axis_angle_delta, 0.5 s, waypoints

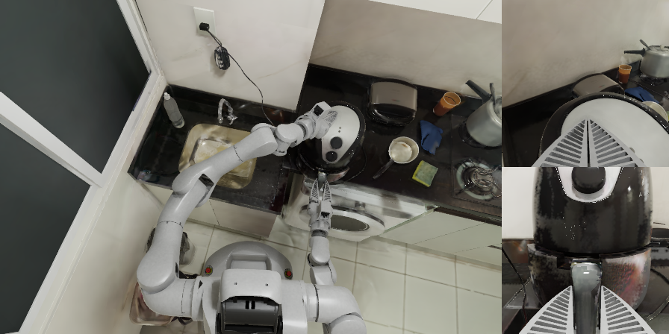R 469 -295 90, 96 -14 -24, -14 -99 -1, 32. L 664 -301 333, 61 -65 -45, -73 -68 0, 0. Camera 16 9 1289, 40 0 -92, 4 -100 1

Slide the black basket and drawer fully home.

right position: 0.9 -0.1 0.4; rotation: -0.11 -0.86 0.50 0.5; gripper: 0.0
left position: -0.1 0.1 -0.4; rotation: 0.71 0.70 -0.03 0.6
